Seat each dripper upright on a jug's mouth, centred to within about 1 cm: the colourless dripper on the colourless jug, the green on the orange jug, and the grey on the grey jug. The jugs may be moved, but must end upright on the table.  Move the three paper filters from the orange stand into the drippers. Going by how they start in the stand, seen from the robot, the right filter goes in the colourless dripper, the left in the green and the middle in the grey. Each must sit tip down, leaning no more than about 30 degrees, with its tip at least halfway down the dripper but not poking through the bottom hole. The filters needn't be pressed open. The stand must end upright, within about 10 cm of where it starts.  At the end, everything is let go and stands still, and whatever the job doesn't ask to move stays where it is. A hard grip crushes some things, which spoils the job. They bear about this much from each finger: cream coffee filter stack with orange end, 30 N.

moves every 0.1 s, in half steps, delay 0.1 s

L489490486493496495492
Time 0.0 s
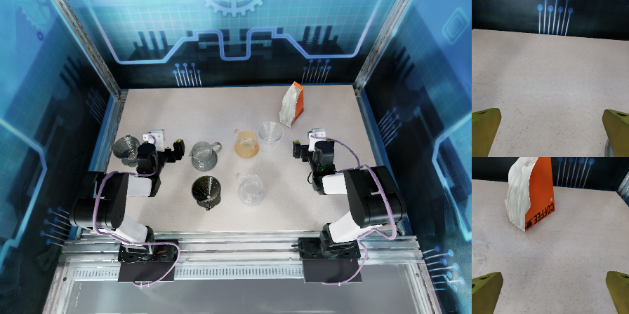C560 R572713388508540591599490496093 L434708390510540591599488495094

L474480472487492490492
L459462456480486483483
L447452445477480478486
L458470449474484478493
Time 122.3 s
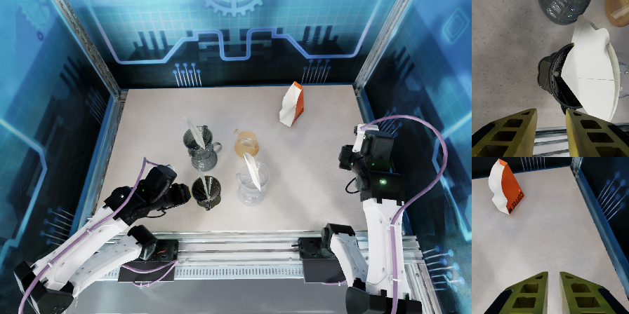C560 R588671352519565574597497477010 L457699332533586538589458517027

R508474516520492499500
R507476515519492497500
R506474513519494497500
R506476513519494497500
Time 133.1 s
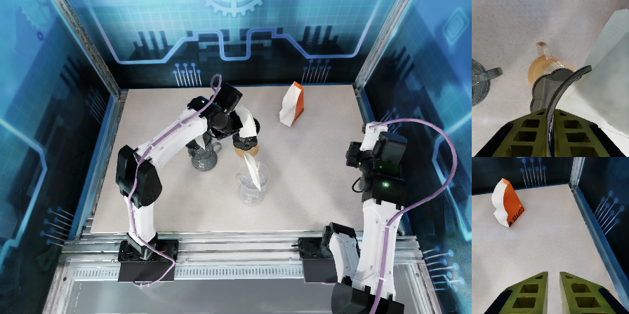C560 R592668354518556580598499479010 L498688388528590534589463525005

L513466503512496493495
L511464504512496493495
L508466501512494493495
L507466502511494494495
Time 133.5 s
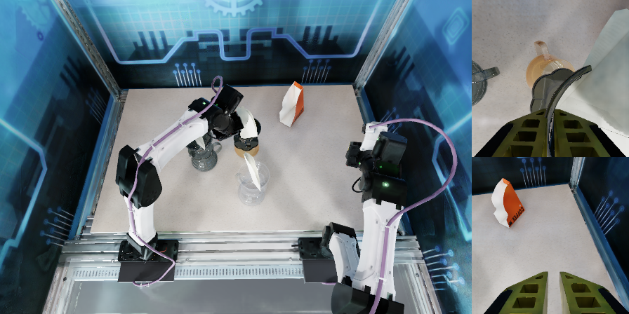C560 R592668354518556580598499479010 L499688388529589535589462524005

L506466501511496494495
L507464502511496494495
L505470503509498495495
L503484503506498498495
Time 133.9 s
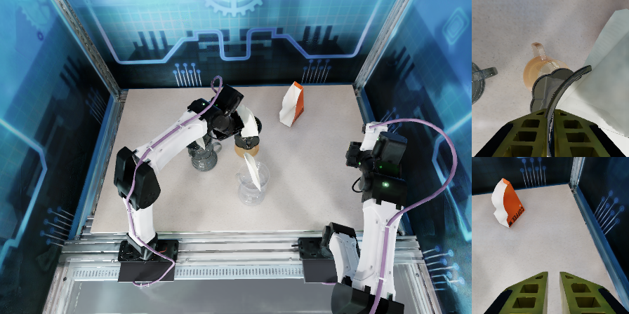C560 R592668354518556580598499479010 L500685388530588538588460524005

L503496503
hold
hold
hold
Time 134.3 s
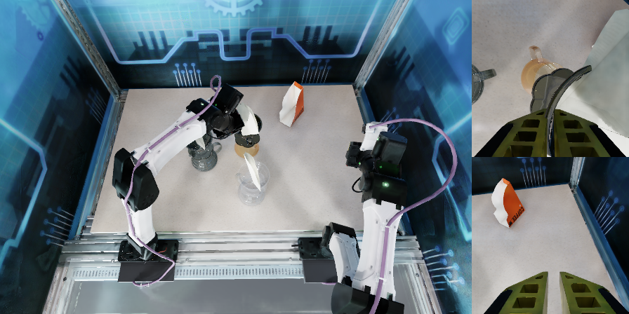C560 R592668354518556580598499479010 L500684388530587540588458524005

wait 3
L501514520
L500522534
L499526540499498498495
L501540536
L495550528
L495552522
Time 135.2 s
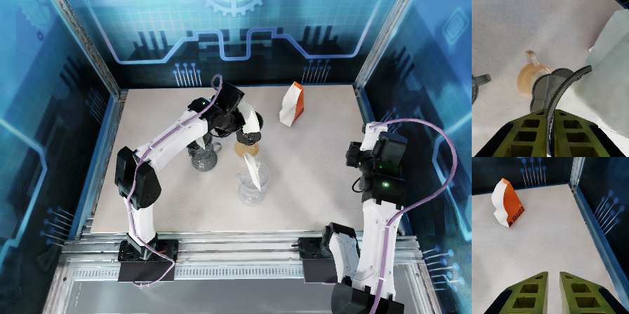C560 R592668354518556580598499479010 L501684391531585542587457524005

L493556516494502502495
L492558512493502504495
L490560510491502505495
L492560509491502505495
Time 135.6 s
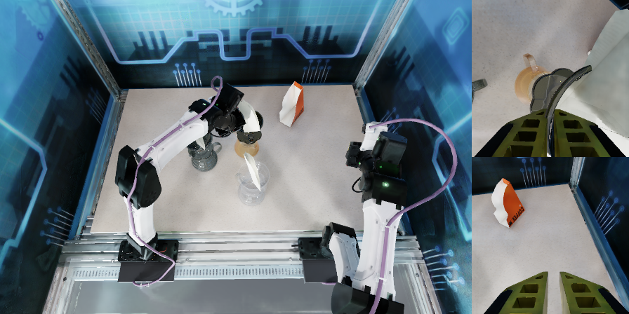C560 R592668354518556580598499479010 L501686392532584543586455524005

L491562508491502505495
L489564506491502505495
L489558506491502505495
L491550508491502505495
